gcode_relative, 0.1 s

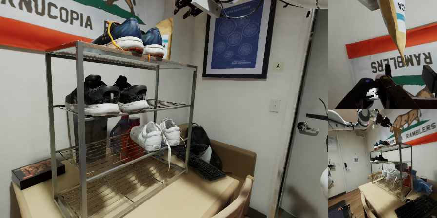R 675 -187 860, 89 -30 -33, 37 91 18, 49. Camera 191 497 541, 62 -77 -16, -77 -63 6

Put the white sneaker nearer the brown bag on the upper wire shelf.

G91 G1 X-6.9 Y0.9 Z-11.8 A-0.4 B1.2 C-1.4 S35.6
